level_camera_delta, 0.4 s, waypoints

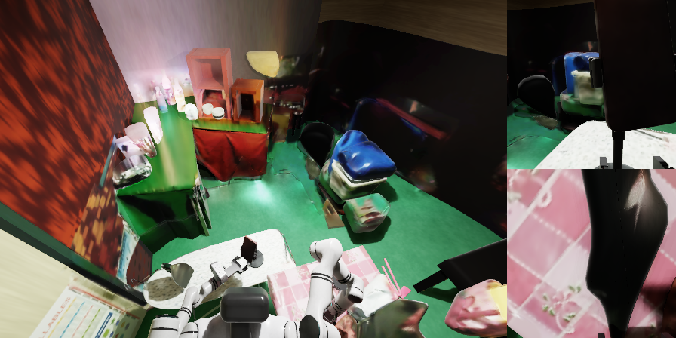R 310 1203 179, -22 96 -15, 84 10 -53, 64. L -71 1214 461, 72 27 64, 66 4 -75, 55. Camera 1335, -1 71 71, 100 1 0

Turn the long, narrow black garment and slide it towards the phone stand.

R483577489 L500500500500500500499
